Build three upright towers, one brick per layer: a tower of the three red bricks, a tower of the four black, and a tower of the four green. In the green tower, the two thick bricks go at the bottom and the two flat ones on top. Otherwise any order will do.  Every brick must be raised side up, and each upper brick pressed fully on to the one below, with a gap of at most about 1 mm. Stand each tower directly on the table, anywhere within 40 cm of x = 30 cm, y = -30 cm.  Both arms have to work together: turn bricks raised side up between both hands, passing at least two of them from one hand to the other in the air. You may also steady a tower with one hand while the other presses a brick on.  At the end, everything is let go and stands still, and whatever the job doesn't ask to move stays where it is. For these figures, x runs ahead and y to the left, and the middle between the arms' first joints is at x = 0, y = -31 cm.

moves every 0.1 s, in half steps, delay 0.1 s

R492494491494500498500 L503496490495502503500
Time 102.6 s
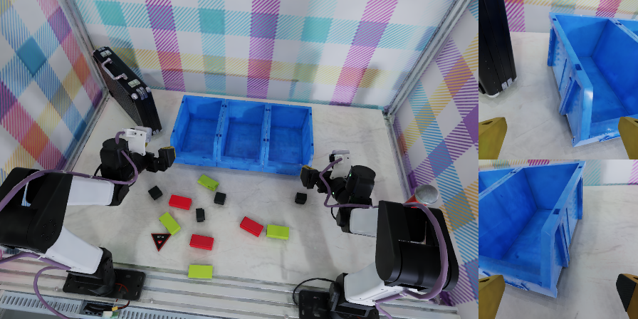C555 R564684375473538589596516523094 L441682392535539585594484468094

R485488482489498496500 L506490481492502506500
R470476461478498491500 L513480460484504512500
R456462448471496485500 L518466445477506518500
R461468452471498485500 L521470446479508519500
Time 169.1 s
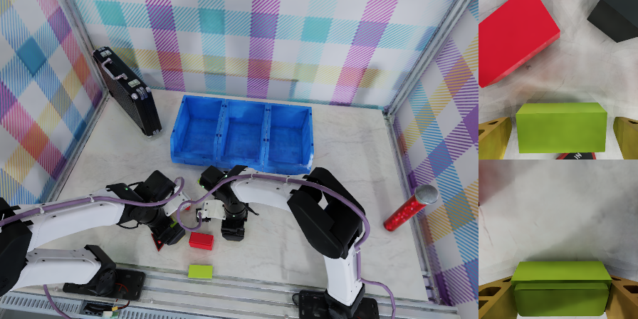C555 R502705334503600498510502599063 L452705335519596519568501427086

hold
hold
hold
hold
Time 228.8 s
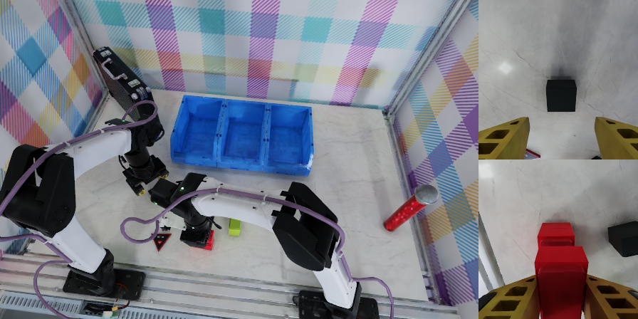C555 R478693322500600499516501599031 L438694361500600497575502567055

R493504496 L502542501
R492504498 L503544509
R492504498 L505532516507500498500
R492504498 L508526521509500499500
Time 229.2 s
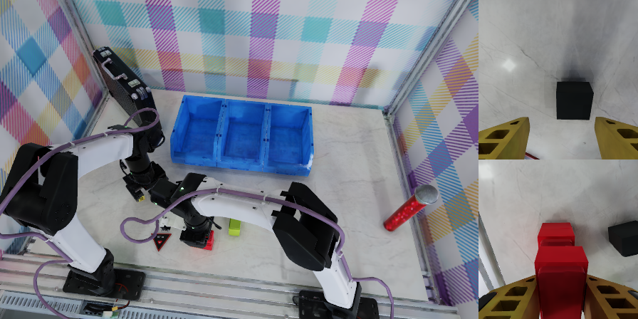C555 R478693322500600499517501599031 L437699358499600494575505567055

R492504498 L508524521509500499500
R494504498 L505526518509500499500
R494504500 L503528516506500500500
R495504503 L503524516507500498500
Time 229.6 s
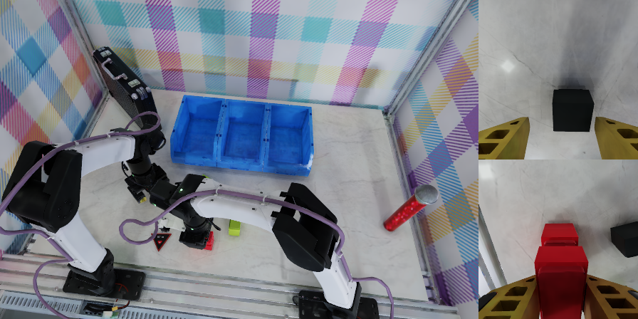C555 R478693321500600499517501599031 L437701359499600495575504567055

R495502503 L505522518507500498500
R495500503 L503522516507500498500
R497498503 L505518516506500500500
L504514514506500500500
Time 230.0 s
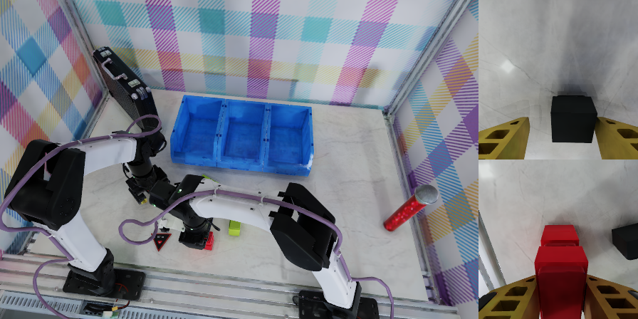C555 R477693321500600499517501599031 L437704359499600495575504567055

L504510514506500500500
L504508514507500498500
L504508514506500500500
L504508514506500500500
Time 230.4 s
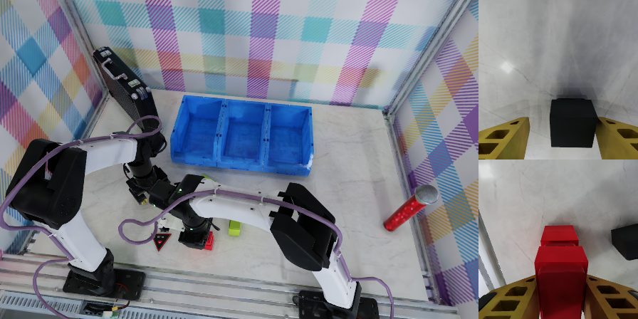C555 R477693321500600499517501599031 L437705359499600496575503567055

L503506511
L502504507
L501502503
hold
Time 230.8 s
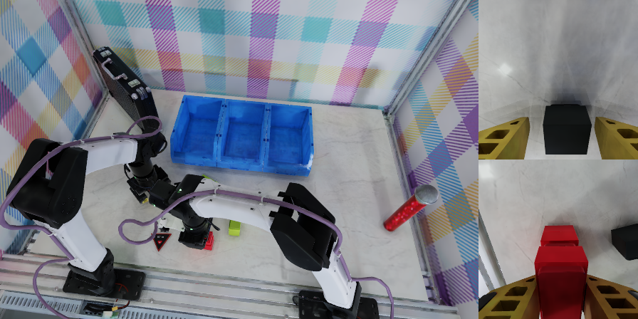C555 R477693321500600499517501599031 L437705361499600498575502567055

hold
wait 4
R503508499499500497500
R503514499497500495500
R504516499
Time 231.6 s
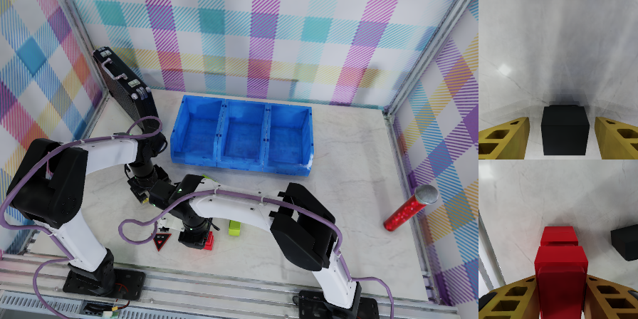C555 R477693321500600499517501599031 L438705361499600498574501567055

R505518497495498494500
R508518496495498494500
R508524496496498492500
R510528495495498490500
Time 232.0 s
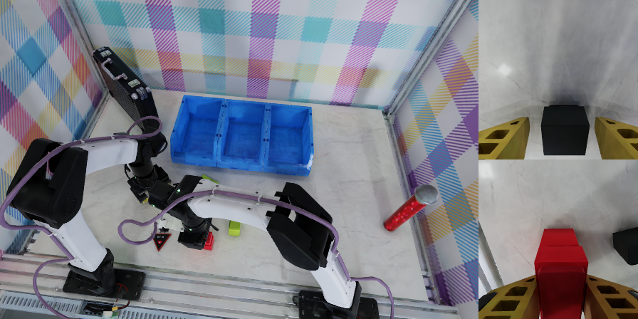C555 R477695321501600499517501599031 L438705361499600498575501567055

R510528495495498490500
R513528494495498490500
R514528494494498492500
R514528494494498492500
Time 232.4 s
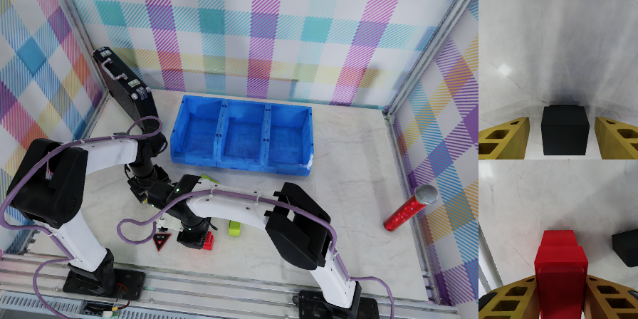C555 R476695322501600499517501599031 L438705361499600498575501567055

R514528494494498492500
R515528492494498492500
R513528492494498492500
R513528492496498492500
R513528492496498492500
R514528494496498492500
R514528494496500492500
R514528494494500492500
R515528492494500492500
R515528492496500492500
R509500497498500499500
R506472500502500507500
R504468501504500508500
R503462499503500509500
R503462499503500509500
R504464501503500509500
R504470499504500508500
R504476499503500505500
R505480497
R507486498501500503500
R507488498
R506488500
R506488500
R506486500
R507488498
R507488498
R507488498
R507488498
R506488500
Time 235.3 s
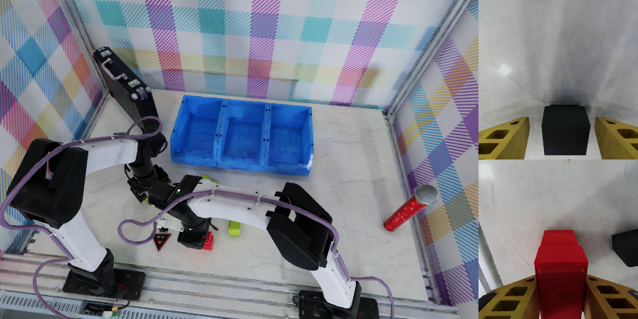C555 R476695322500600499517501599031 L438705361499600498575502567055

R503488499
R502488501
R500488500
R502490501
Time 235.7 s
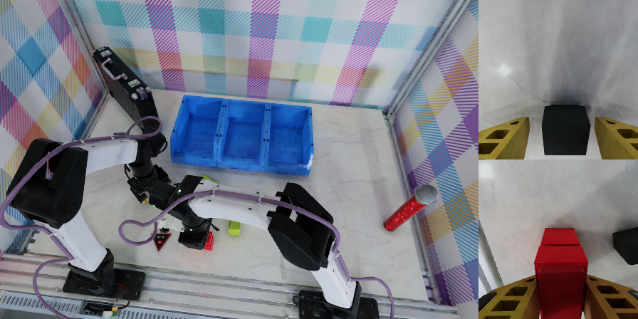C555 R477694321500600499516501599031 L438705361499600498575502567055

R500492500
R503494499
hold
hold
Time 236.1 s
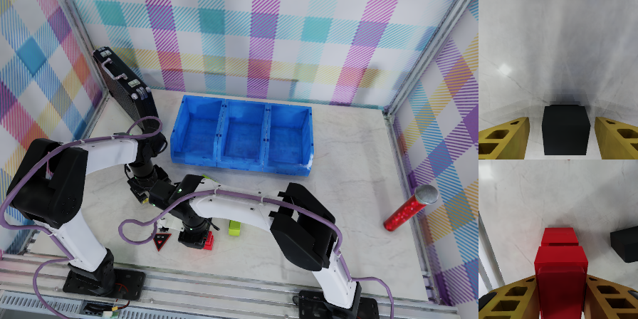C555 R477693321499600500516500599031 L438705361499600498575502567055

hold
R503508499497500497500
R503514499497502495500
R503516499
R501522498497502495500
